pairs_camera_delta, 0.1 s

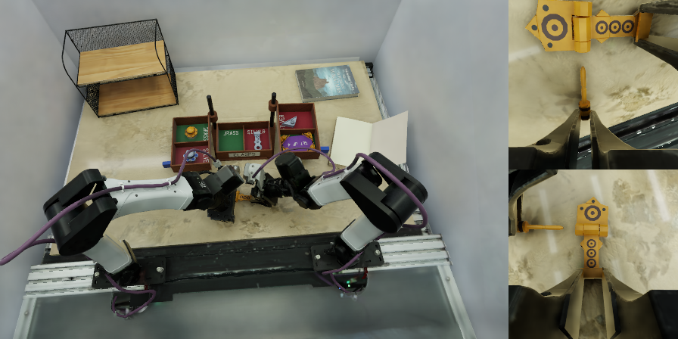R -6 85 949, -83 15 54, 14 -88 46, 22. L -74 146 914, 26 25 93, 96 3 -28, 11. Camera 902, -1 -47 -88

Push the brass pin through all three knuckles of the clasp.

R: position x=+0 y=+0 z=+0 rotation rx=+0.0 ry=+0.0 rz=+0.0 grip=-22 | L: position x=+0 y=-2 z=+2 rotation rx=+0.3 ry=-0.1 rz=+0.2 grip=-11
